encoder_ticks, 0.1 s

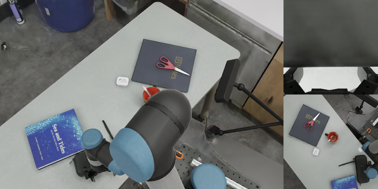R joints -187 -67 138 -151 -83 34, 370 119 22, -16 14 -98, -67 -75 0, 80. Camera 51 342 1304, 26 -43 -86, -85 -52 0
-79,1284,3613,335,1100,2437,80

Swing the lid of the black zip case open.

-89,1287,3606,344,1095,2407,80
